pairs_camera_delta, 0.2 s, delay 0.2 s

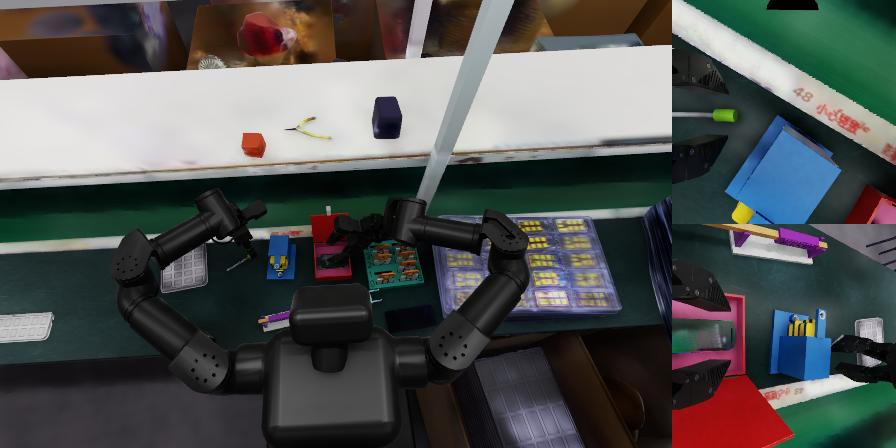R -18 93 1278, -60 40 69, -7 -89 46, 58. L -302 88 1337, 4 45 89, 55 73 -40, 48. Camera 1274, -2 -46 -89

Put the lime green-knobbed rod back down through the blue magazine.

R: position x=+0 y=+0 z=+0 rotation rx=-0.1 ry=+0.1 rz=+0.0 grip=+1 | L: position x=+1 y=+9 z=+15 rotation rx=-0.1 ry=+0.2 rz=+0.4 grip=-9
